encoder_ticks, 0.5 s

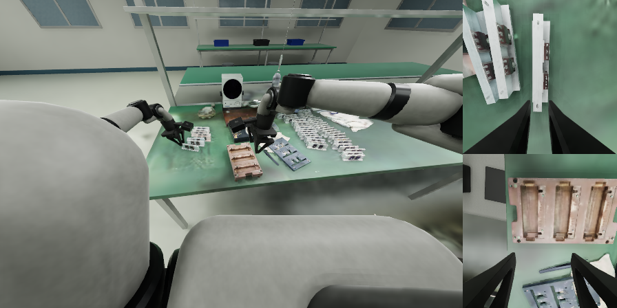R joints -70 45 -63 -127 1 57 -77, 426 -32 147, -2 14 -99, 98 21 1, 59. L joints -49 47 -38 -65 -10 -14 -84, 568 315 37, -6 -25 -97, -98 21 0, 19. Torso joints 480. Base. Camera 62 59 475, 70 0 -72, 0 -100 0
1257,2560,1336,603,2060,2702,1176,59,1486,2581,1618,1307,1936,1892,1091,19,480,0,0,2048

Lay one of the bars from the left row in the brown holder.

1257,2560,1336,603,2060,2702,1176,60,1488,2569,1618,1320,1935,1885,1102,19,480,0,0,2048
